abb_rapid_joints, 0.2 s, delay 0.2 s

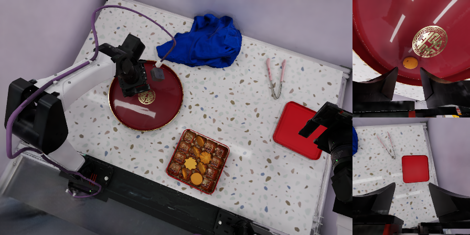R joints -1 76 77 -40 13 0, 362 -348 262, 75 -24 -61, -19 -97 15, 89. L joints -8 110 77 -50 2 45, 353 271 37, 11 -5 -99, -80 -59 -6, 58. Camera 153 0 757, 20 8 -98, 35 -94 0
T_ROB_R: MoveAbsJ [-0.6,75.6,76.6,-40.0,13.3,-0.1], vmax, fine, tool0;
T_ROB_R: g_MoveTo 89.2;
T_ROB_L: MoveAbsJ [-8.5,110.1,76.9,-50.1,2.1,45.5], vmax, fine, tool0;
T_ROB_L: g_MoveTo 58.1;

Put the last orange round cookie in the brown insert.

T_ROB_L: MoveAbsJ [-7.6,112.7,76.8,-49.9,3.8,46.1], vmax, fine, tool0;
T_ROB_L: g_MoveTo 59.4;
